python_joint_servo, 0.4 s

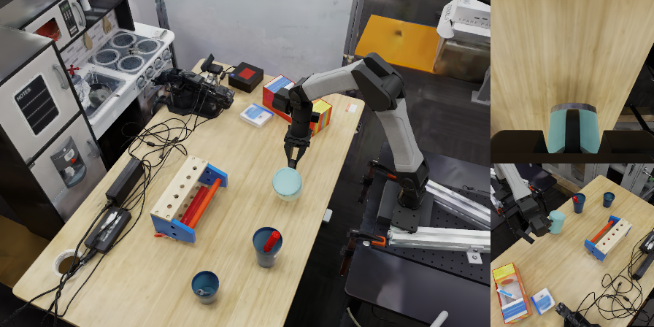R joints -16 123 83 -55 -13 71, 361 -18 145, -3 25 -97, -100 -6 1, 15. Camera 170 835 1178, 24 -59 -77, -93 -37 -1
arm.servo_j([-0.271, 2.142, 1.440, -0.962, -0.229, 1.233])
arm.gripper.move(0.015)

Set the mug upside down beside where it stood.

arm.servo_j([-0.447, 2.423, 1.513, -0.871, -0.663, 1.070])
arm.gripper.move(0.000)
